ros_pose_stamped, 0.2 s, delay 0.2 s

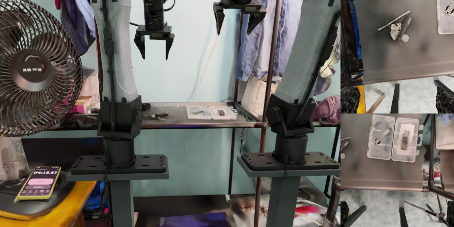R 275 -128 317, 50 2 -86, 3 -100 0, 94. L 311 116 241, 36 -1 -93, -14 -99 -5, 74. Camera -471 102 251, 97 -4 -25, -4 -100 0
right_pose: {position: {x: 0.2749, y: -0.1280, z: 0.3173}, orientation: {x: -0.966, y: -0.015, z: -0.260, w: 0.004}}
right_gripper: {position: 0.0940}
left_pose: {position: {x: 0.3108, y: 0.1161, z: 0.2412}, orientation: {x: -0.980, y: 0.072, z: -0.185, w: 0.010}}
left_gripper: {position: 0.0741}

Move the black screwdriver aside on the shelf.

right_pose: {position: {x: 0.2530, y: -0.1316, z: 0.3437}, orientation: {x: -0.950, y: -0.009, z: -0.311, w: 0.004}}
left_pose: {position: {x: 0.3527, y: 0.0934, z: 0.1814}, orientation: {x: -0.977, y: 0.157, z: -0.145, w: 0.002}}
left_gripper: {position: 0.0602}
